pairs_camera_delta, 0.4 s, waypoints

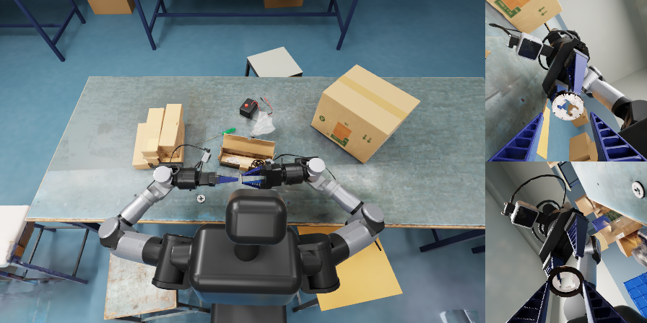R 8 70 1015, -100 5 0, 4 86 51, 37. L -28 71 1014, 100 -4 1, 2 1 -100, 54. Camera 1112, -2 -49 -87

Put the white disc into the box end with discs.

R: position x=+0 y=+0 z=+0 rotation rx=+0.0 ry=+0.0 rz=+0.0 grip=-11 | L: position x=+12 y=+0 z=-1 grip=+1
